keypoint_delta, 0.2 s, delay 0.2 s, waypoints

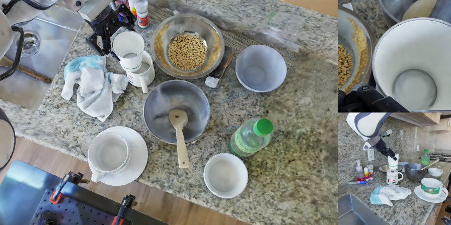R -115 769 412, 55 71 -43, -61 -1 -79, 82. Camera 1145, 0 96 28, 100 0 0

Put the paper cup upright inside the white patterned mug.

R516517515498498501508499505
